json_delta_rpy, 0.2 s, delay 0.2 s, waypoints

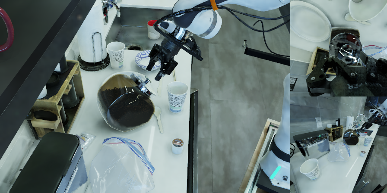R 539 19 195, 31 48 -82, -84 54 0, 68. Camera 76 858 915, 38 -65 -66, -86 -51 0

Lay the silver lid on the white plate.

{"arm": {"position": {"x": 7.7, "y": 6.8, "z": -18.3}, "rotation": {"roll": -0.2, "pitch": 0.5, "yaw": 0.0}}}
